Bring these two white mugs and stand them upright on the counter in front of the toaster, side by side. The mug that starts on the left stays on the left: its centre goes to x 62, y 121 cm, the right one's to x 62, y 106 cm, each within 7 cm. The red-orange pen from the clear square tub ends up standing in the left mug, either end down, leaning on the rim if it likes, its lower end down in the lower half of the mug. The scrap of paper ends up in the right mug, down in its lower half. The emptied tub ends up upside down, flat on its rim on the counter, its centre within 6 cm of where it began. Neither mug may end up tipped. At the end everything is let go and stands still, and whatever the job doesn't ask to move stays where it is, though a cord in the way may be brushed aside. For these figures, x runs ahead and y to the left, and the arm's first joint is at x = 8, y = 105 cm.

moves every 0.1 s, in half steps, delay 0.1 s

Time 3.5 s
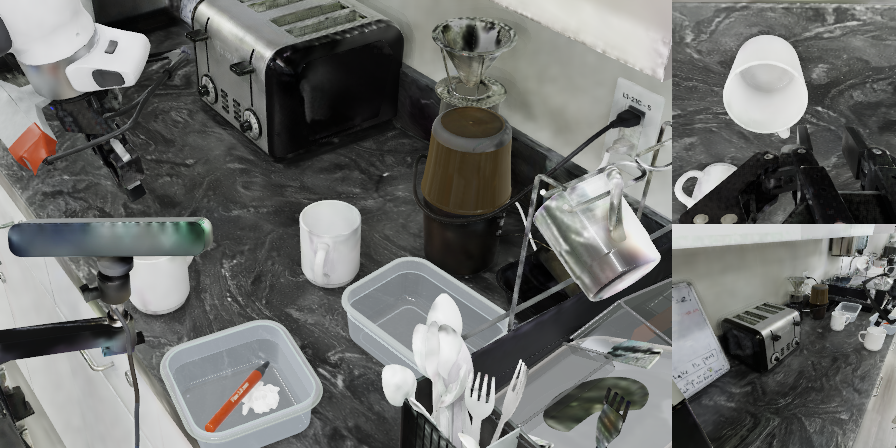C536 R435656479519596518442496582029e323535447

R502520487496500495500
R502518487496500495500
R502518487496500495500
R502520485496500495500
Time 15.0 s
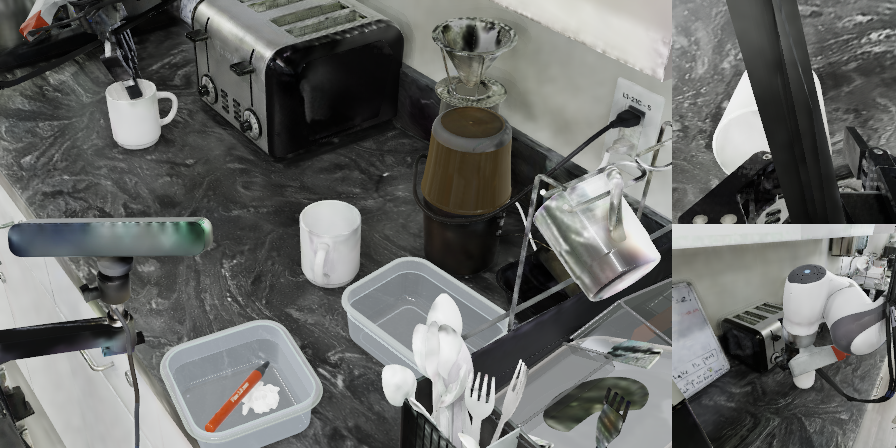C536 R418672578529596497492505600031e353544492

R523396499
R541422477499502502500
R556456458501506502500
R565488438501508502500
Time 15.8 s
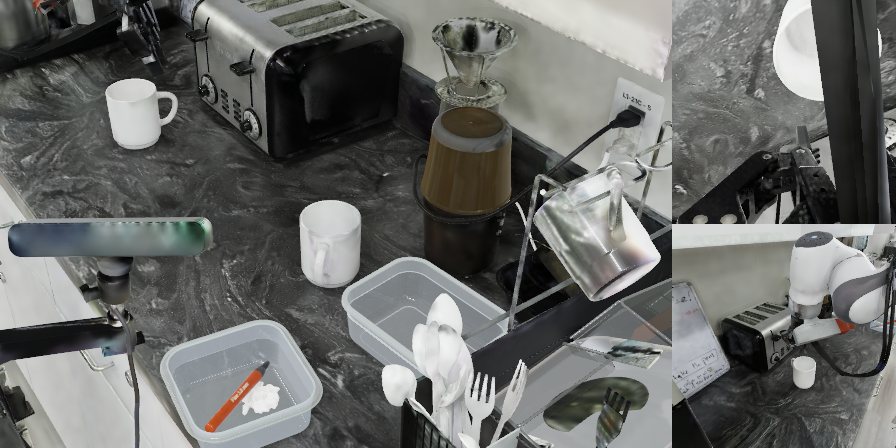C536 R431660567532595495501505600031e351541485

R542496445503504497500
R544494440503506495500
R547494435503506495500
R554494429502508493500
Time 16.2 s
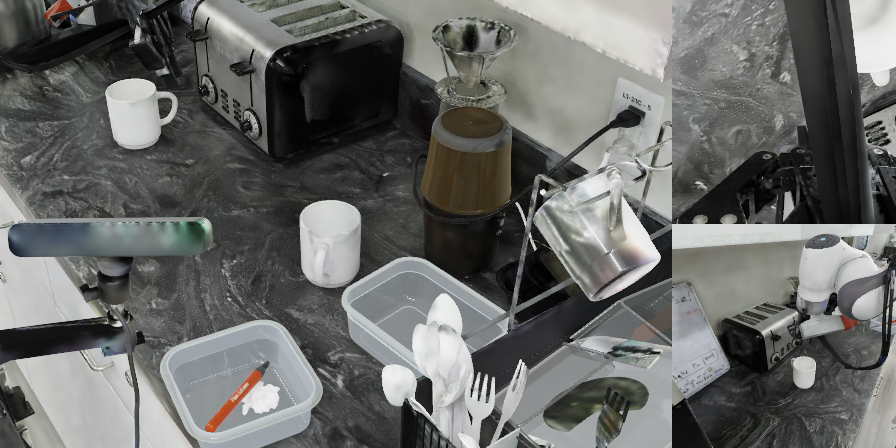C536 R438660558534594494505505600031e351540483

R543496443503508495500
R544496440503508495500
R546496438503510495500
R554496431504510493500
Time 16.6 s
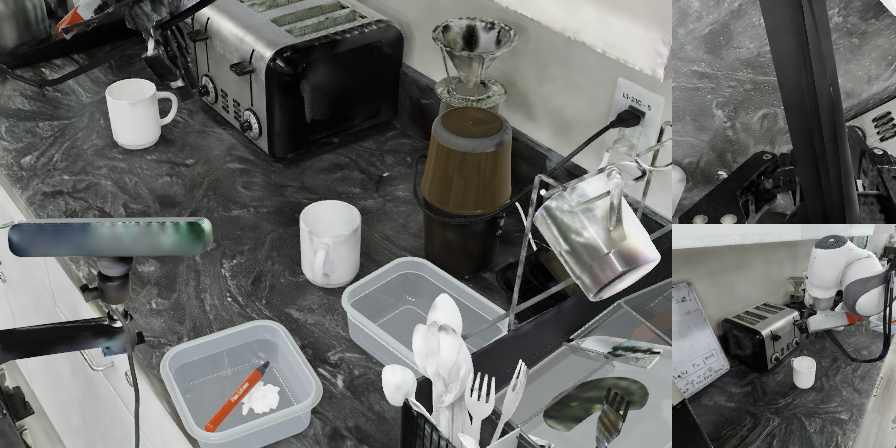C536 R445660549536593492510504599031e352540481

R544496445503508495500
R547496442503508495500
R548496439503508495500
R557496432502508493500
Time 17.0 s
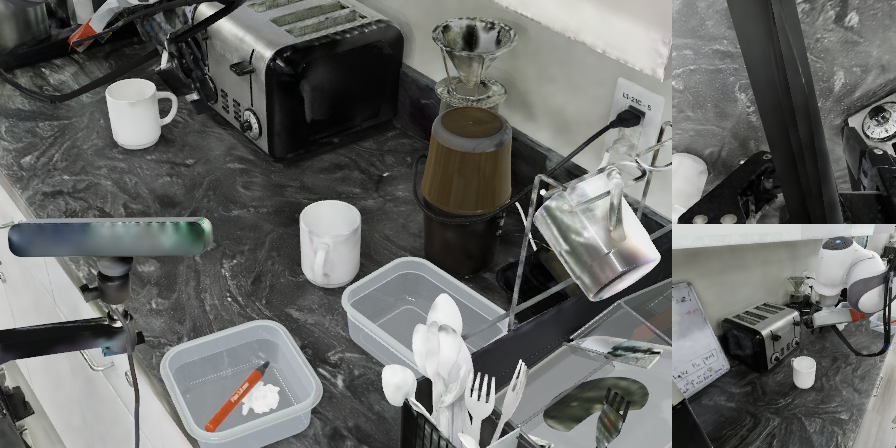C536 R452660540537592491515503599031e353539479

R546496446503506495500
R549498443503506495500
R553498442503506495500
R562500435503506495500
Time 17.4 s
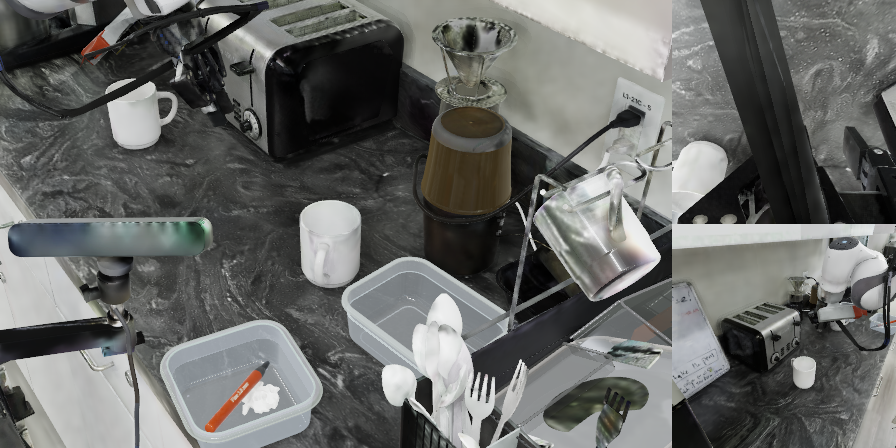C536 R459660532539591490519502598031e354539477

R551502447
R554506446501502498500
R560508444499500498500
R571510438499500498500
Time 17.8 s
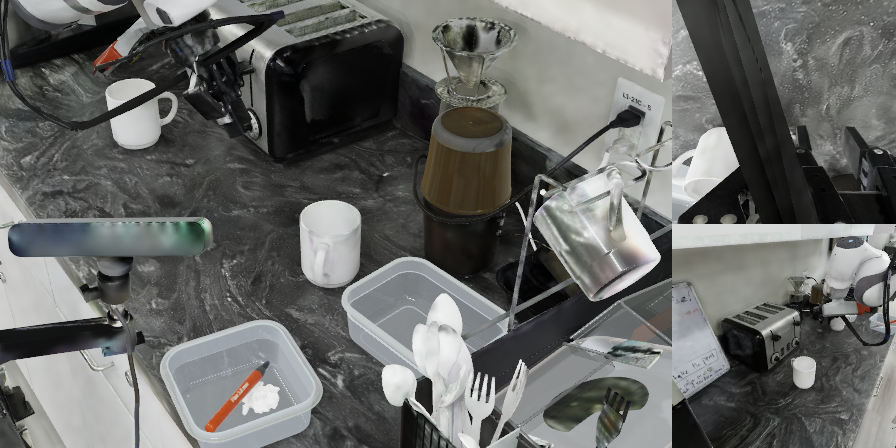C536 R466659521541591489525500597031e355539475

R562514451
R569516452
R577516451498498501500
R585516444
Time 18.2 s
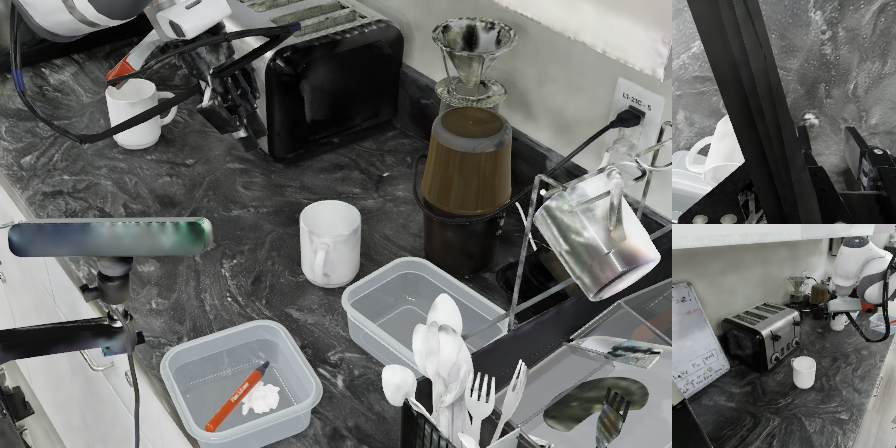C536 R473659512542590488526500597031e358540474

R575516458
R579518457500498500500
R577520458
R579520457
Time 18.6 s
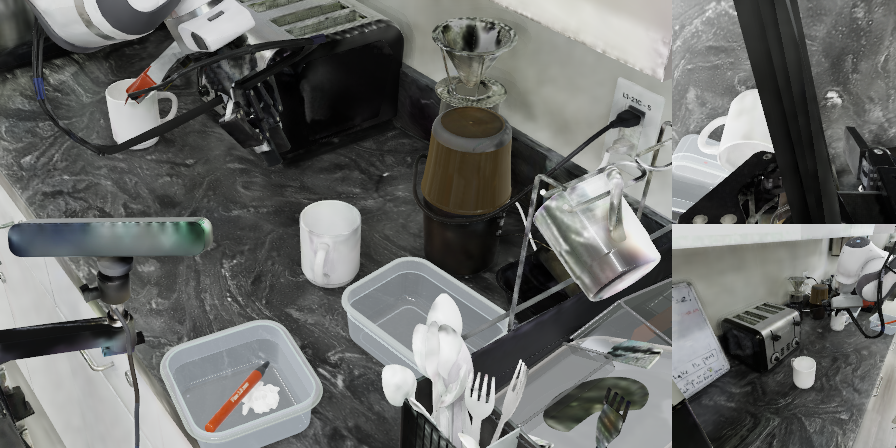C536 R481659504543590487527501596031e361542473

R570518464
R566518469
R558518478
R553516482
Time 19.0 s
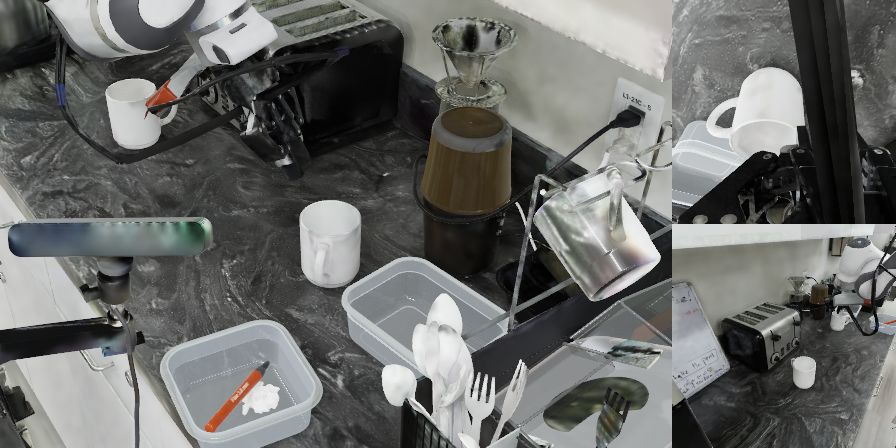C536 R487660497543589487527501596031e365543473

R548516485
R545516488
R539516492
R538516495
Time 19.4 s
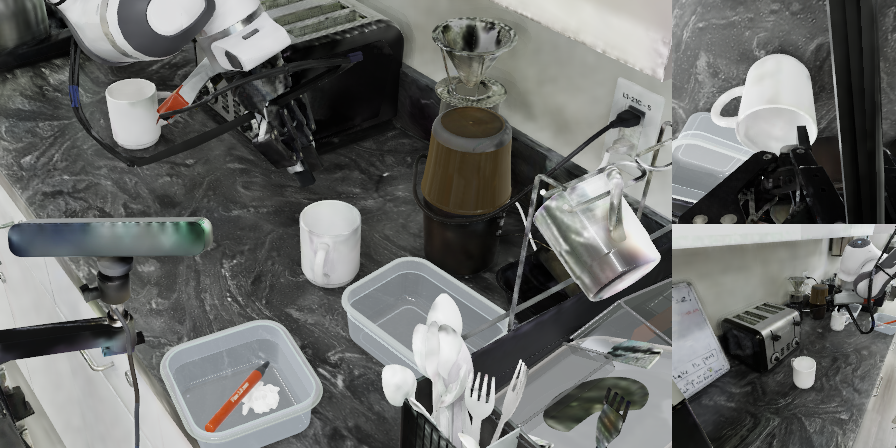C536 R491660494543589487527501596031e367544473

R538516495
R537516493
R536516493
R533516498
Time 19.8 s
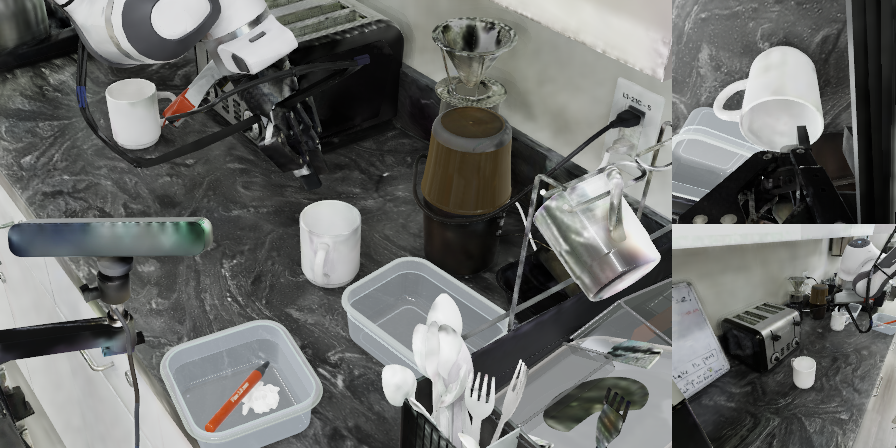C536 R493660492543589487527501596031e368545473

R528516502
R525516507
R523516508
R523516508
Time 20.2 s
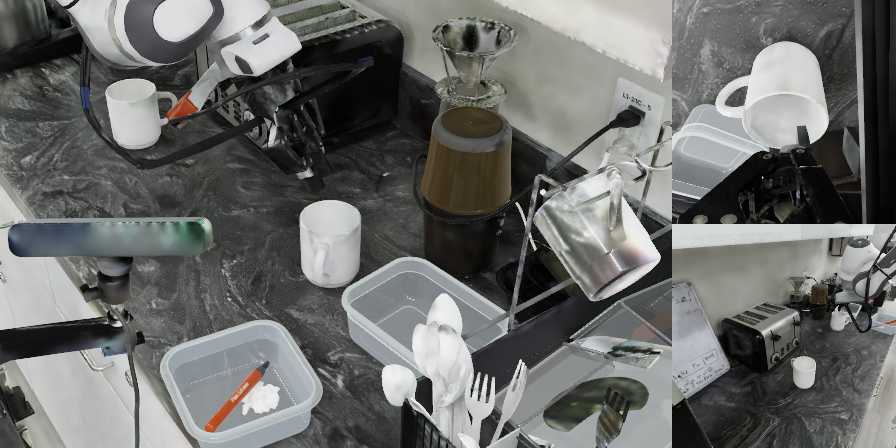C536 R493660492543589487527501596031e369546473

R523514506
R518512503
R511508501
hold
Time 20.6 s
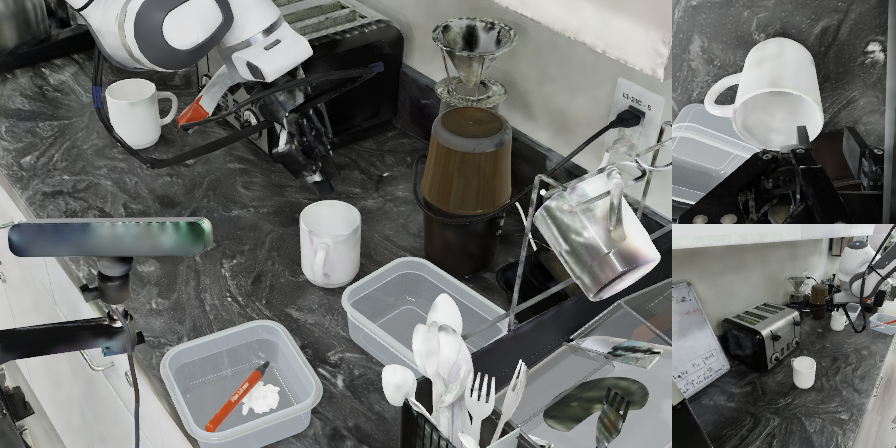C536 R496662492542590488526501597031e372547474

R498496501
R494494500
R494494500
R494494500
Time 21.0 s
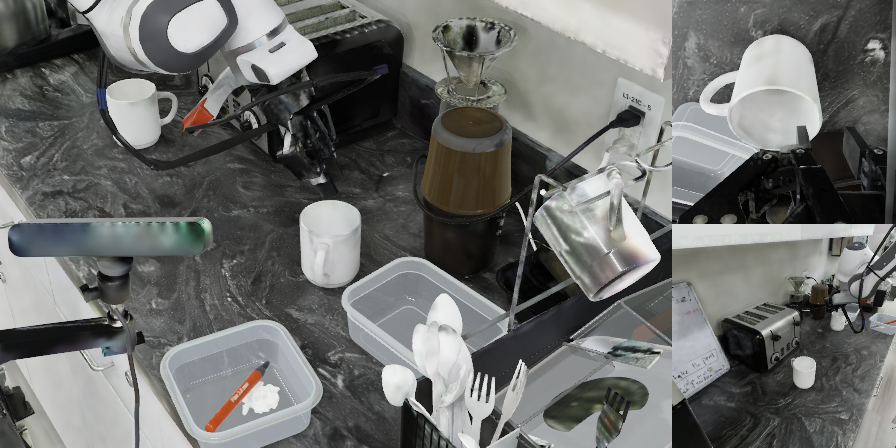C536 R497662493542590488526500597031e372548474

R493494498
R493494498
R493494498
R493494498
R493494498
R491496499
R491498499
R491500499
R493502498
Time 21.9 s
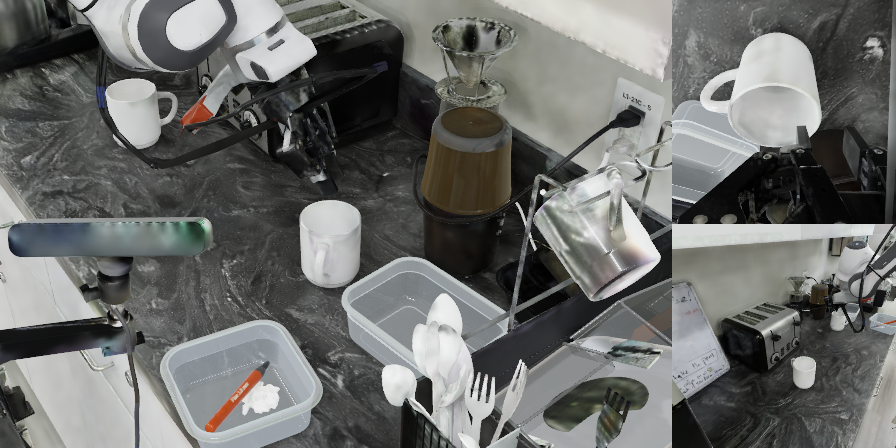C536 R497662493543590489526500597031e372547474

R496502499
hold
hold
hold
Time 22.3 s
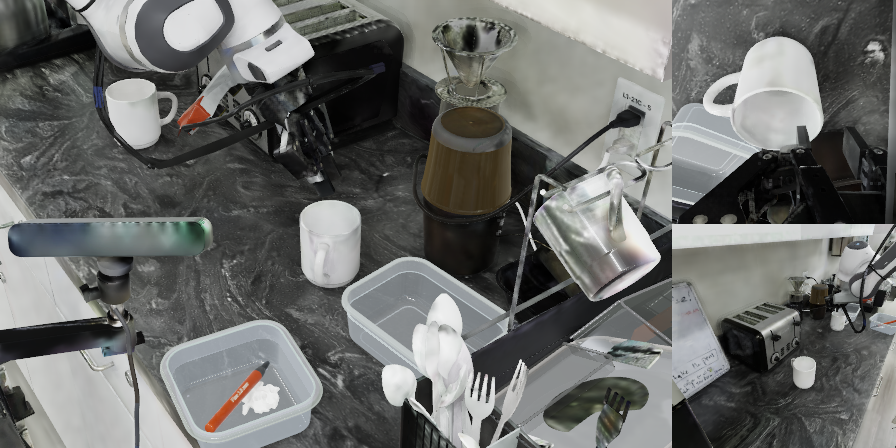C536 R496662492542590489526500597031e372547473

hold
R506516498
R513534494
R519550492
R526564490
R533566492
R538564495
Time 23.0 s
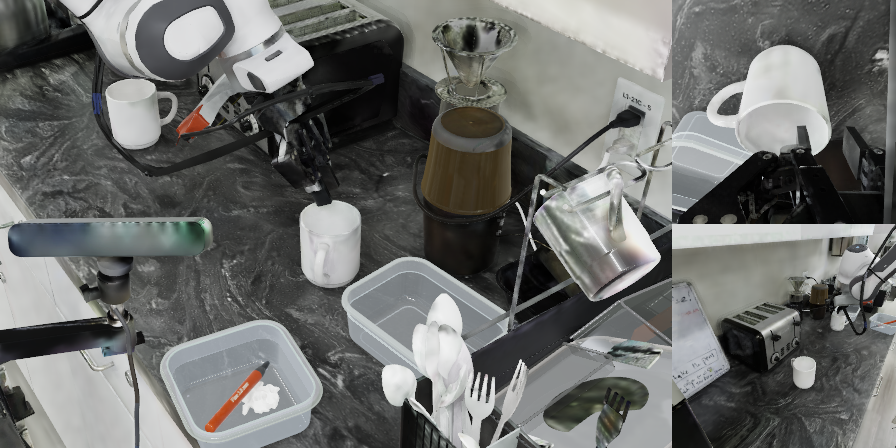C536 R495667491541590488526501597031e373548474

R539552498
R540542500
R538530501
R534522502
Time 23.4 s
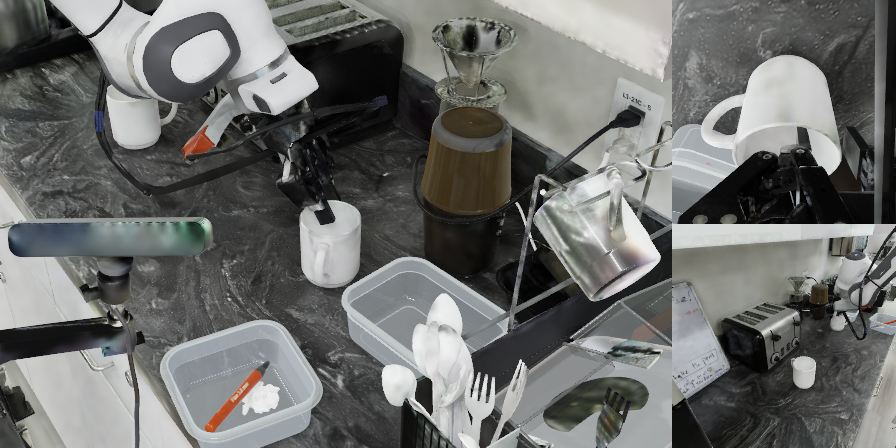C536 R497672490541591488525502597031e376551475

R532518503
R530516501
R528516502503502495469
R528516502503502495469
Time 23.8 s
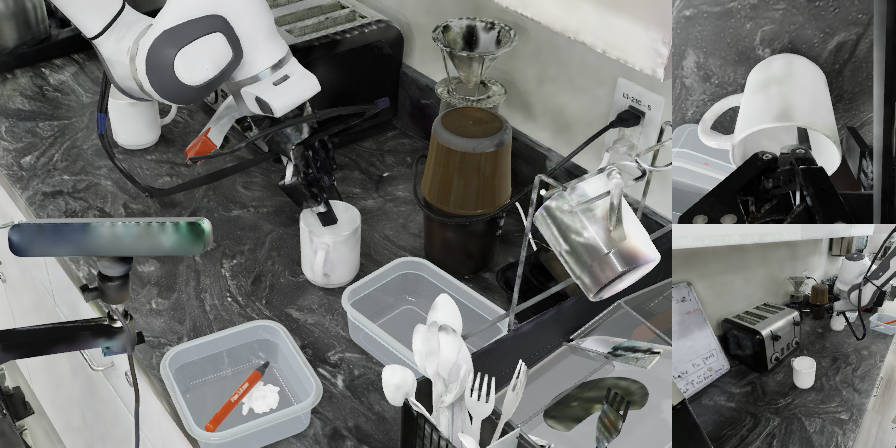C536 R497672490541590488525501597030e377552475

R525516501501502498470
R519514500501502498484
R509514501500502500493
R502514501500500500493
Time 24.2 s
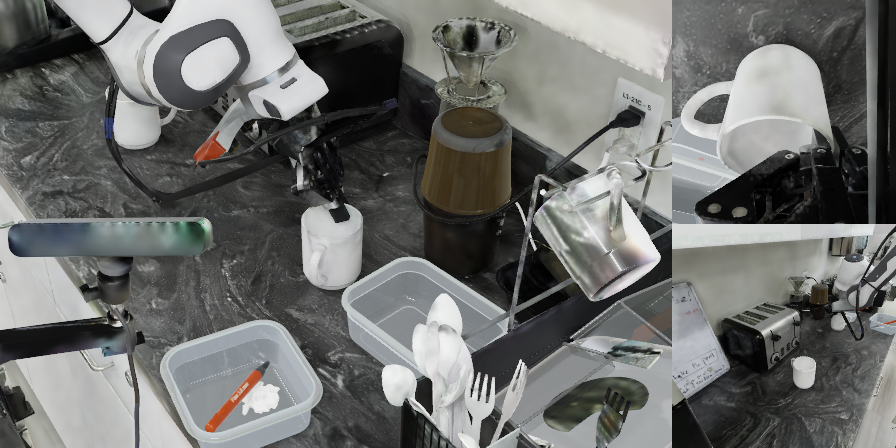C536 R501673490543590488526500597007e379553476

R500514500501500502493
R498514501
R498514501
R498514501
R498514501
R488488508
R475464514
R454462533
R430460551
R409458564
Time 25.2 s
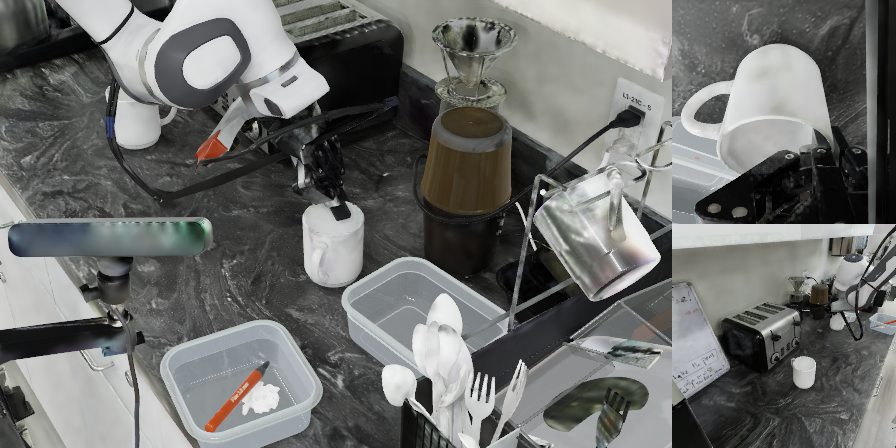C536 R500672494543590489525500597007e378552477

R394458564
R390456557
R390456551
R414458526
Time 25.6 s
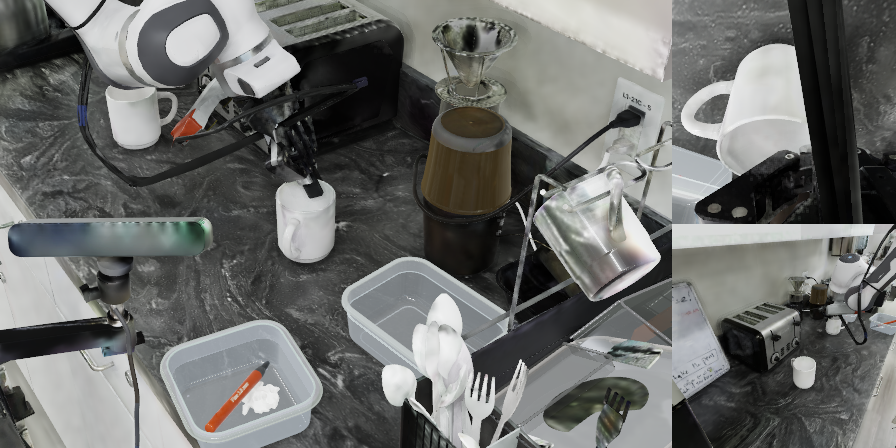C536 R488671506542590490525499597007e372549480

R416460526
R416462528498504499493
R409462538496504499493
R423464528
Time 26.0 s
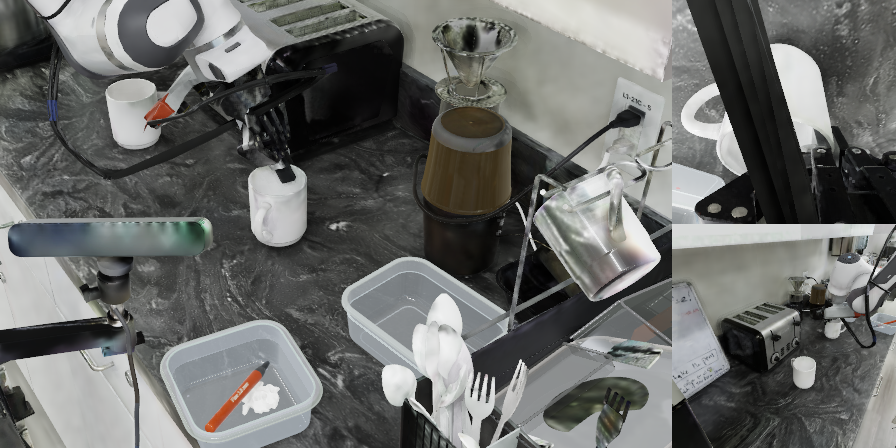C536 R480671513541590490525499597007e367546481

R420464533496504499493
R421462535495506497493
R414464539495508497493
R429464526497506497493
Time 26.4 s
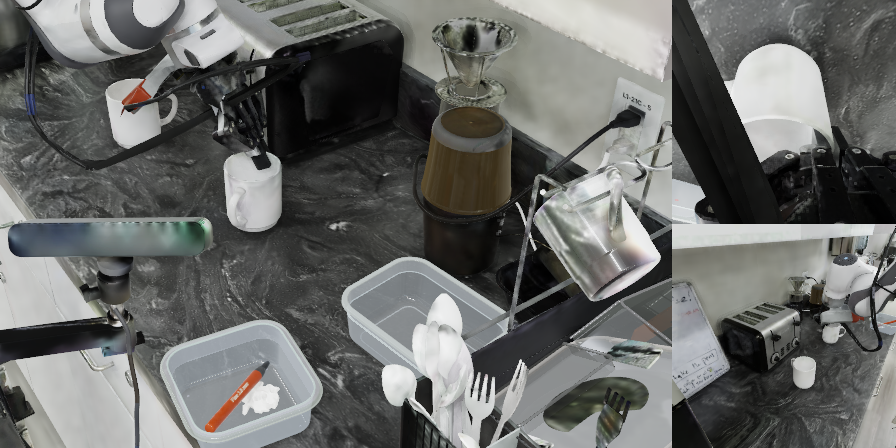C536 R471671521541591488527500596007e363545482

R428464531497506497493
R426464533495506497493
R420464539495508497493
R434464529495506497493
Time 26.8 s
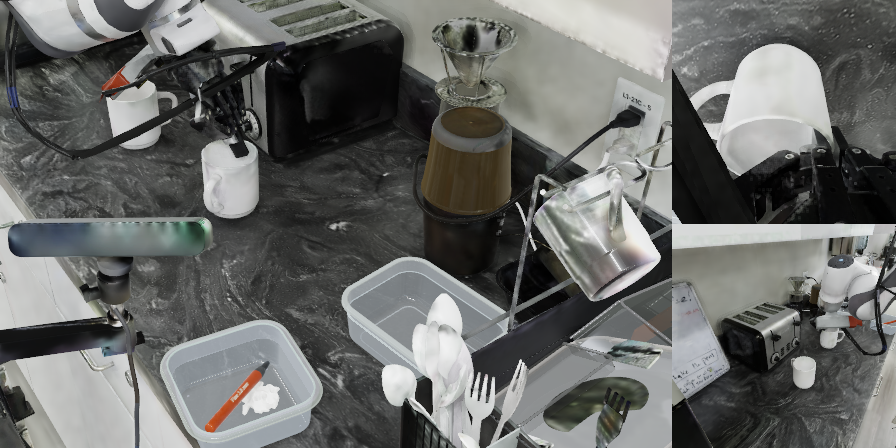C536 R463671529540591487530501595007e360544484

R433462533495508497493
R431458536494512495493
R428456543493514496493
R443454532494510495493
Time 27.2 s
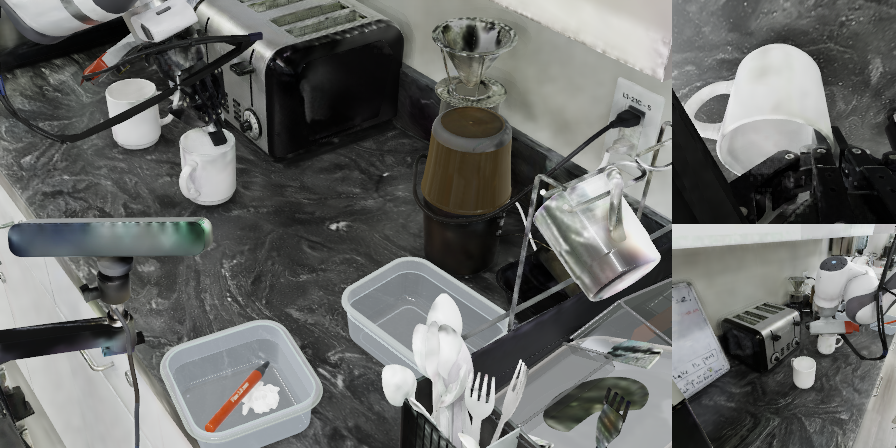C536 R454671537538591484534503594007e357543486

R448458535494512495493
R455462531494514495493
R457466530495514497493
R467480521495512497493
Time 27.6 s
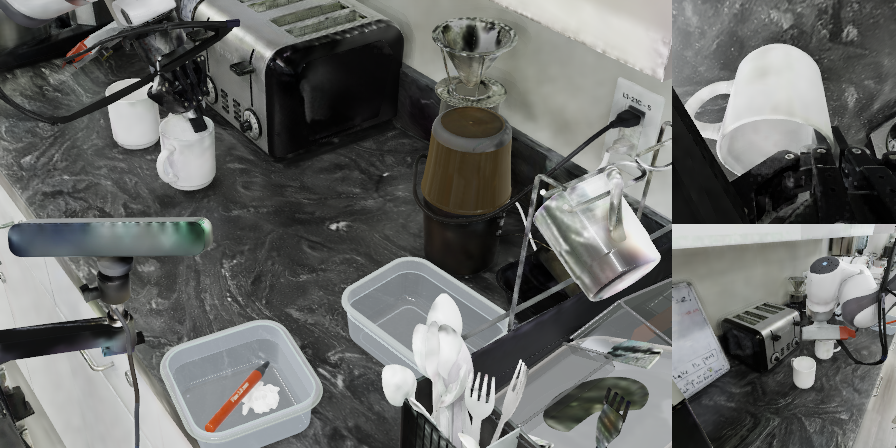C536 R447669543538590480538504592007e355543488

R476494511497508497493
R488504502497508497493
R494508495498506499493
R496506495497504497493
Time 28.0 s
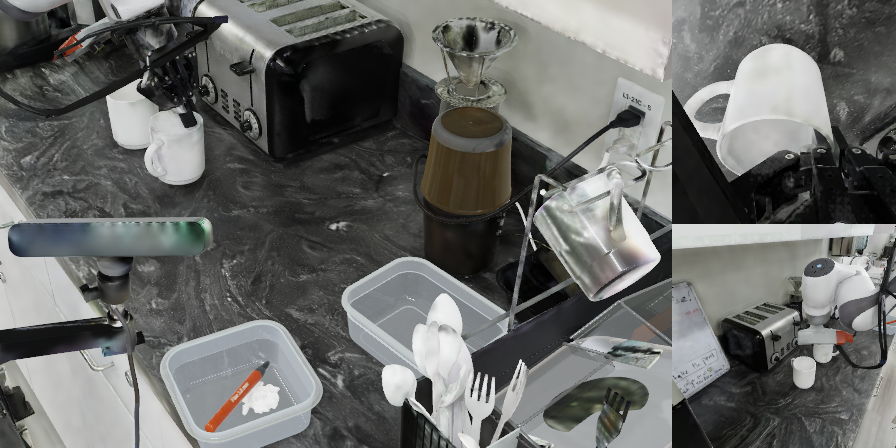C536 R444671546537590479541505591007e354543489

R499502498
R501500502
R503500503
R501506502
